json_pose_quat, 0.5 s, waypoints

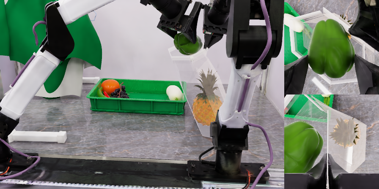R 278 -261 286, 68 20 -71, 10 -98 -18, 1. L 266 -192 313, 59 -58 -56, -71 -70 -3, 71. Camera -733 -149 489, 93 8 -35, 9 -100 0
{"right": {"position": [0.278, -0.261, 0.286], "rotation": [0.103, -0.923, -0.014, -0.370], "gripper": 0.001}, "left": {"position": [0.266, -0.192, 0.313], "rotation": [0.169, 0.814, -0.345, 0.436], "gripper": 0.071}}

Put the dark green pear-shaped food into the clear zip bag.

{"right": {"gripper": 0.000}, "left": {"position": [0.265, -0.187, 0.317], "rotation": [0.159, 0.814, -0.336, 0.446], "gripper": 0.032}}
